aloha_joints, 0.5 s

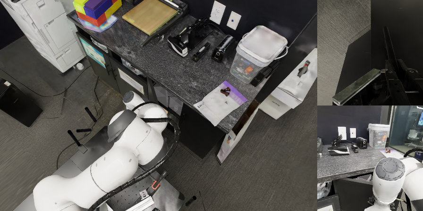R joints -12 64 31 -104 -96 141 123, 579 181 -152, 28 -19 -94, 57 82 0, 13. Camera 215 -209 1060, 33 31 -89, 68 -73 0
[-0.211, 1.109, 0.548, -1.807, -1.668, 2.461, 2.145, 0.15]

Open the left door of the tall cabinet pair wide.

[-0.060, 1.103, 0.604, -1.844, -1.538, 2.296, 2.487, 0.00]
